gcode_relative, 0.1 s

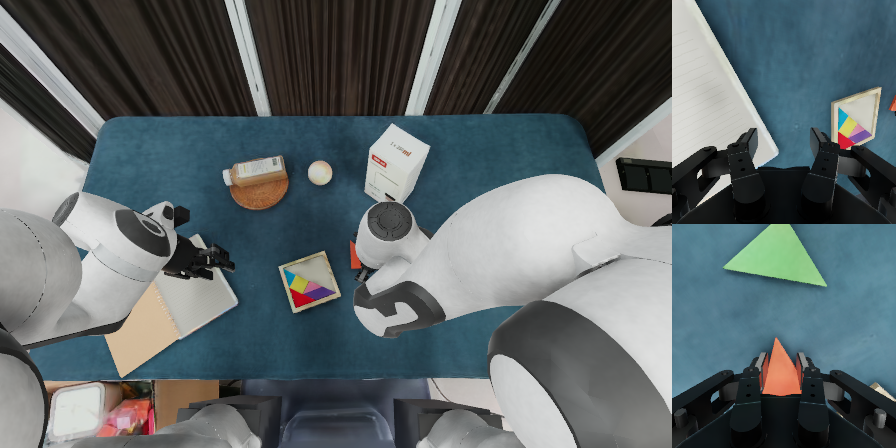R 382 -69 22, 10 0 -100, -88 48 -9, 29. L 342 276 75, -1 -44 -90, 21 -88 43, 54. Camera 123 11 856, 40 0 -92, 2 -100 0

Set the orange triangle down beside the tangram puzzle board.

T1 G91 G1 X-0.3 Y-0.4 Z0.5 A0.0 B0.0 C0.0 S19.6
T2 G91 G1 X0.0 Y0.0 Z0.0 A0.0 B0.0 C0.0 S54.0
